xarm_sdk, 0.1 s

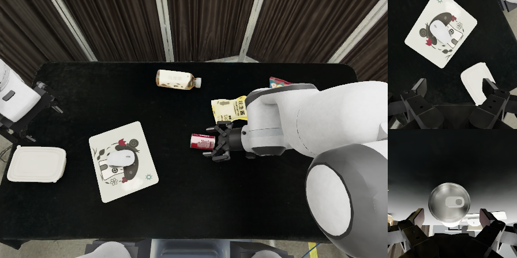R 419 -44 41, 7 80 -59, -100 9 0, 85. L 357 377 306, -3 2 -100, -88 48 3, 85. Camera 148 -11 845, 37 2 -93, 5 -100 0
right.set_servo_cartesian([419.3, -44.4, 40.8, 179.9, 53.9, -95.4])
right.set_gripper_position(847)
left.set_servo_cartesian([357.1, 376.9, 306.2, 178.1, 0.1, -118.5])
left.set_gripper_position(849)

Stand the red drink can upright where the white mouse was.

right.set_servo_cartesian([420.1, -40.3, 27.5, 180.2, 52.3, -95.0])
left.set_servo_cartesian([357.1, 377.1, 306.2, 178.0, 0.1, -118.5])
